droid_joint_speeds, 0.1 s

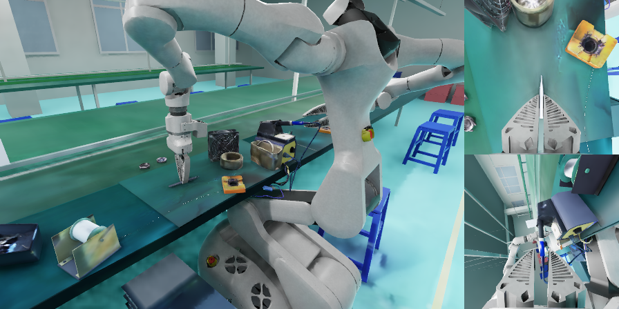R joints -162 -31 57 -133 126 -68 27, 152 -160 189, 47 86 -17, -28 -4 -96, 35. L joints -64 68 156 -132 -21 39 -53, 374 291 19, 0 0 -100, -98 19 0, 8. Camera -287 745 462, 62 -67 -40, -73 -69 1

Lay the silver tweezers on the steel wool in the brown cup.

[0.00, 0.00, 0.00, 0.00, 0.00, 0.00, 0.00, 0.70, -0.14, 0.02, 0.00, -0.01, -0.01, -0.01, -0.13, 0.99]
